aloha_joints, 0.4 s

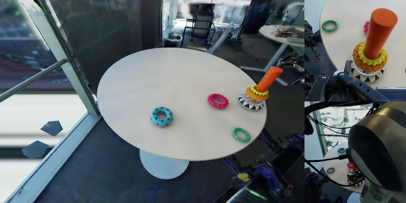R joints -24 16 -26 -127 48 98 27, 391 -200 145, 24 76 -61, 96 -26 5, 88. Camera 279 494 462, 60 -34 -72, -50 -87 0
[-0.425, 0.276, -0.456, -2.224, 0.844, 1.712, 0.466, 1.00]

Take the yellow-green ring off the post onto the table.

[-0.447, 0.315, -0.461, -2.224, 0.897, 1.693, 0.498, 1.00]
